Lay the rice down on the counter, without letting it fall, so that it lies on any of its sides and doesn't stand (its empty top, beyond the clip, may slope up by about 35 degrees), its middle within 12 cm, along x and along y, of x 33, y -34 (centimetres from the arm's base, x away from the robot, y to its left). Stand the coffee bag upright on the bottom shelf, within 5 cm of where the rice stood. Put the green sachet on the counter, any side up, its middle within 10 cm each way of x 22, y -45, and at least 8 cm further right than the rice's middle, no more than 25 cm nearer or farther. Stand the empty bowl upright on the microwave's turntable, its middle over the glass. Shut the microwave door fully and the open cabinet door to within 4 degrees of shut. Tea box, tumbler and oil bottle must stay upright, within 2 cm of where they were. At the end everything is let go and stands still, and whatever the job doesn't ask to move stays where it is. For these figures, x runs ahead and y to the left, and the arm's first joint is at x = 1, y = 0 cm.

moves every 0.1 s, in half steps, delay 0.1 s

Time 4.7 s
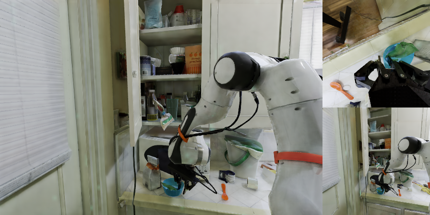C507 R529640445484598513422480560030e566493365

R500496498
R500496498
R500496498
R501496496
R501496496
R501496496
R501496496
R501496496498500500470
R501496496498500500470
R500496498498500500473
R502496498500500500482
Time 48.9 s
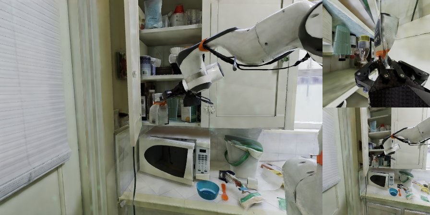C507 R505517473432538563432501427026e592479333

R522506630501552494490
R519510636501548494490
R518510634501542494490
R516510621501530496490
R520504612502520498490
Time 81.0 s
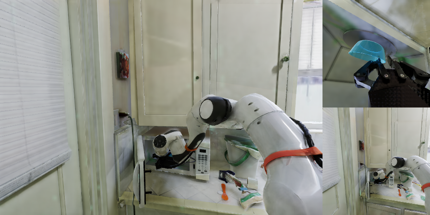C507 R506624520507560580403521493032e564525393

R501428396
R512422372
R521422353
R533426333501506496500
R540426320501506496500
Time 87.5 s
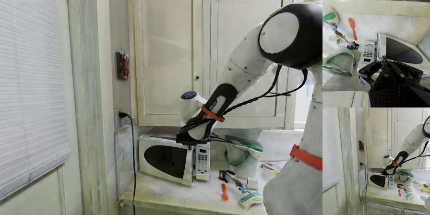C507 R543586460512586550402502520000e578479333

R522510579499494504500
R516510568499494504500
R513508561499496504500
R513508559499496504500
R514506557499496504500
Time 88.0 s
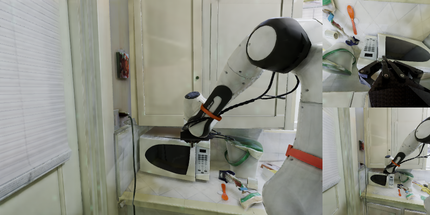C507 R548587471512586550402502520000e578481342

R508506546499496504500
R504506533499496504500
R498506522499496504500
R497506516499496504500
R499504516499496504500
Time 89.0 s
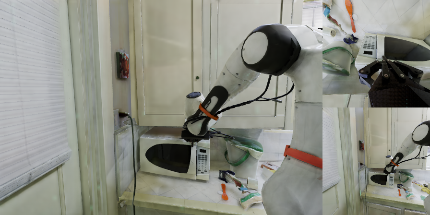C507 R549587476510587548402501518000e578482346

R503498515
R503498515
R505498515
R505498515
R490478486504500501540
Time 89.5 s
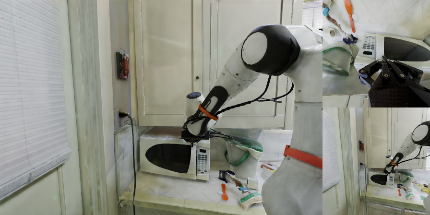C507 R549588476510587548402501518000e578482346

R476458455504500501540
R465438426502500500540
R458424397502502500540
R458422366498502498540
R462426346497502495540
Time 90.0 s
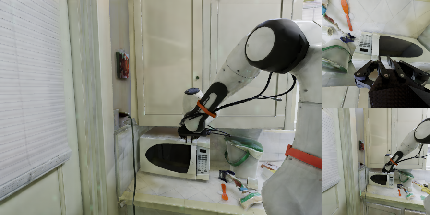C507 R543580473507586551401498517033e578481341

R480450368495504495540
R499474398495504495540
R512496427494504497533
R516510446494504497524
R513514454494504497515
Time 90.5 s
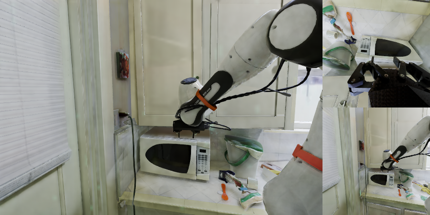C507 R538571461507585552401499516077e578478326

R512512456494504497507
R509506461
R506498471
R503494482
R501496492
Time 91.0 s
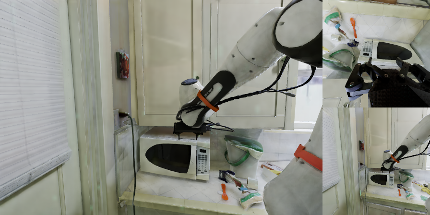C507 R539573456509587549401501517088e579478324

hold
R499502504
R497504507
R497504507
R497504507
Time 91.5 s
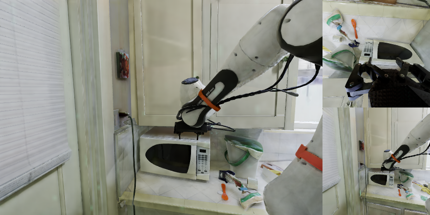C507 R540572455509586549402500518088e580478322

R497504507
R497502507
R497502507
R497500507
R497498507
R497496507
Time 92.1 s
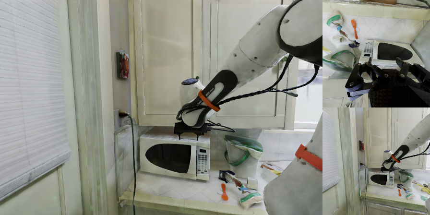C507 R540573455510587549402501518088e580478322

R497496506
R497498504
hold
hold
hold
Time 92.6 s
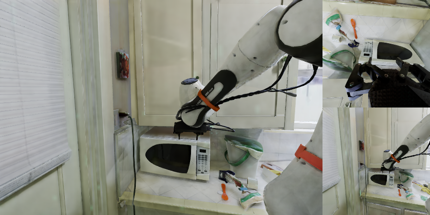C507 R539572456509587549402500518088e579478323

hold
hold
hold
hold
hold
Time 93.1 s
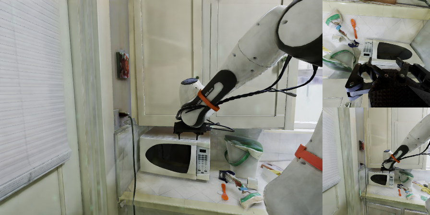C507 R539572456509587549402500518088e579478323

hold
hold
hold
hold
hold
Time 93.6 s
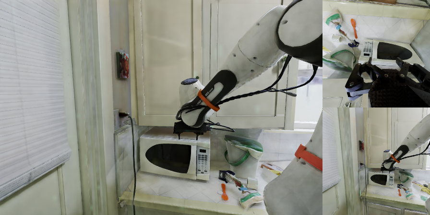C507 R539572456509587549402500518088e579478323

done
